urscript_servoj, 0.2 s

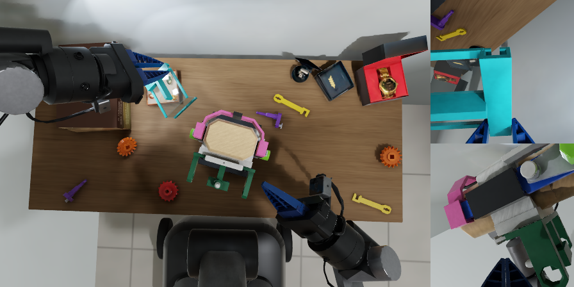R joints 32 -25 9 -117 -143 52 -98, 243 -76 281, 61 75 27, -23 49 -84, 0. L joints -59 69 -49 -89 113 52 -55, 483 139 263, 25 -64 -72, 84 52 -16, 17. Camera 292 5 858, 6 4 -100, 1 -100 -4
servoj([0.5506, -0.4433, 0.1617, -2.0405, -2.4879, 0.9137, -1.7148]) # right
rq_move(255) # right
servoj([-1.0223, 1.2085, -0.8623, -1.5567, 1.9782, 0.9123, -0.9649]) # left
rq_move(212) # left

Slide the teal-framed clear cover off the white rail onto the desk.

servoj([-0.9884, 1.2214, -0.8816, -1.5545, 1.9732, 0.9079, -0.9726]) # left
rq_move(246) # left
